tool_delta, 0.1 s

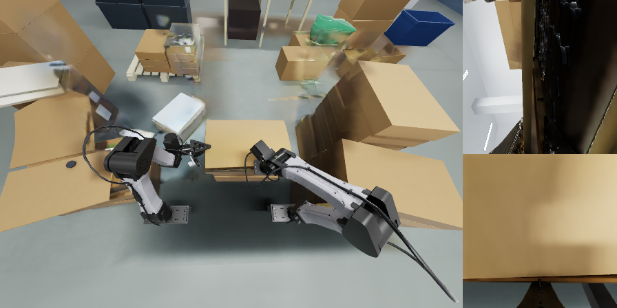R 159 661 157, 0 99 14, 100 0 0, 0. L -118 663 278, 98 10 17, -9 100 -3, 14. Camera 752, 1 94 34, 100 -1 0

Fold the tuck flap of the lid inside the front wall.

R505500482499507500500 L503499491499499499514
